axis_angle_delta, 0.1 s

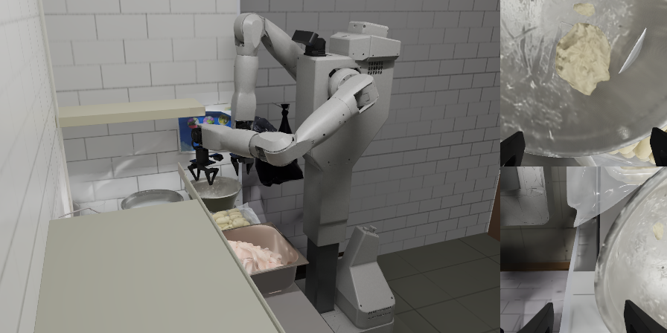R 389 -101 190, -2 0 -100, 100 -3 -1, 49. L 579 -79 186, -1 5 -100, -42 90 5, 89. Camera 1023 1691 913, -33 -88 -34, -94 35 0

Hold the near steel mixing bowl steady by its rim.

right position: 0.5 -1.0 -1.8; rotation: 0.24 0.16 0.96 0.9; gripper: 5.0
left position: 0.0 0.0 0.0
